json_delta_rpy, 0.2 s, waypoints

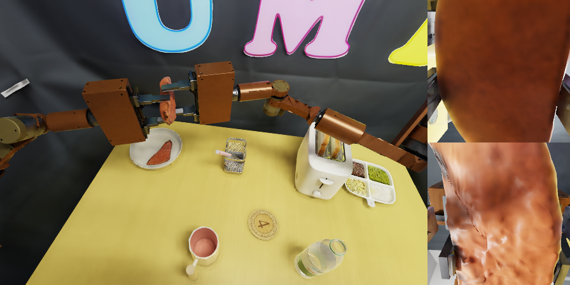R 695 104 377, -17 99 0, 8 2 -100, 70. L 669 109 372, 17 -99 0, 0 0 100, 54. Base. Head 0 50. Camera 295 -1 686, 65 0 -76, -1 -100 -1

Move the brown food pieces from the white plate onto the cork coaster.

{"right": {"position": {"x": 0.0, "y": 0.0, "z": 0.1}, "grip": 0.82}, "left": {"position": {"x": 0.1, "y": 0.0, "z": 0.2}, "grip": 0.57}}
